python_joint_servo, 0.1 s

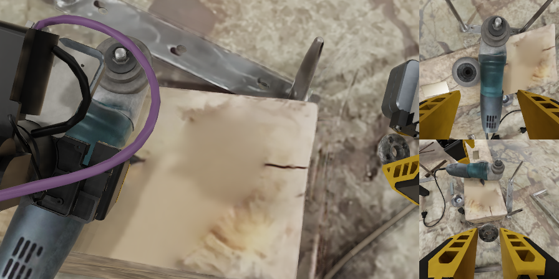R joints -1 108 95 -62 -45 -69, 405 -151 294, 19 70 -69, 96 -27 -2, 29. L joints -15 107 92 -55 2 6, 414 143 253, 32 -11 -94, -37 -93 -1, 87. Camera 168 -1 1091, 29 1 -96, 1 -100 -1
right.servo_j([-0.019, 1.893, 1.660, -1.088, -0.780, -1.202])
right.gripper.move(0.029)
left.servo_j([-0.268, 1.859, 1.610, -0.968, 0.026, 0.107])
left.gripper.move(0.087)

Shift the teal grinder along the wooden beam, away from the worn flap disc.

right.gripper.move(0.000)
left.servo_j([-0.274, 1.919, 1.603, -0.960, 0.030, 0.125])
left.gripper.move(0.088)
